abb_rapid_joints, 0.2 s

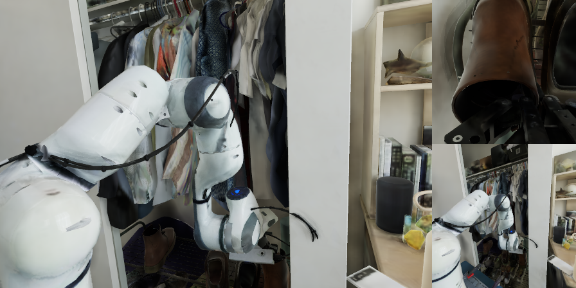R joints -10 50 -3 -121 -19 199 -4, 621 -91 -94, 44 -1 -90, -17 98 -10, 9. Camera -150 -413 481, 83 53 -17, 53 -85 -7
MoveAbsJ [-9.9,50.1,-3.1,-121.3,-18.5,198.8,-4.1], vmax, fine, tool0;
g_MoveTo 8.6;

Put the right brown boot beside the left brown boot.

MoveAbsJ [-9.8,38.3,-3.2,-129.1,-18.2,194.1,-2.4], vmax, fine, tool0;
g_MoveTo 0.0;
